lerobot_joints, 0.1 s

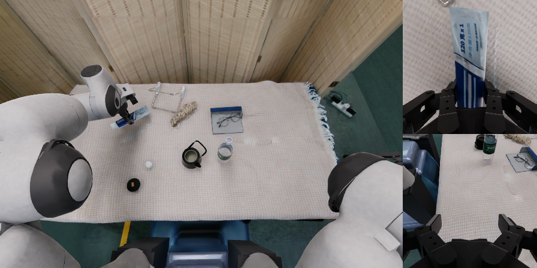R joints 2 36 -71 -106 46 69 146, 336 -566 240, 4 72 -69, 100 -6 0, 85. L joints 4 30 6 -109 -5 139 21, 624 355 77, 0 -1 -100, -80 -60 0, 34. Camera 196 -23 861, 41 2 -91, 3 -100 -1
{"right_j1.pos": 2.1, "right_j2.pos": 35.5, "right_j3.pos": -71.0, "right_j4.pos": -106.0, "right_j5.pos": 45.9, "right_j6.pos": 68.9, "right_j7.pos": 146.3, "right_grip.pos": 100, "left_j1.pos": 3.9, "left_j2.pos": 30.0, "left_j3.pos": 5.8, "left_j4.pos": -108.9, "left_j5.pos": -5.1, "left_j6.pos": 139.0, "left_j7.pos": 21.1, "left_grip.pos": 40}

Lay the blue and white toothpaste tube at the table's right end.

{"right_j1.pos": 2.1, "right_j2.pos": 35.5, "right_j3.pos": -71.0, "right_j4.pos": -106.0, "right_j5.pos": 45.9, "right_j6.pos": 68.9, "right_j7.pos": 146.3, "right_grip.pos": 100, "left_j1.pos": 3.5, "left_j2.pos": 28.5, "left_j3.pos": 6.1, "left_j4.pos": -109.9, "left_j5.pos": -4.5, "left_j6.pos": 138.2, "left_j7.pos": 20.9, "left_grip.pos": 0}
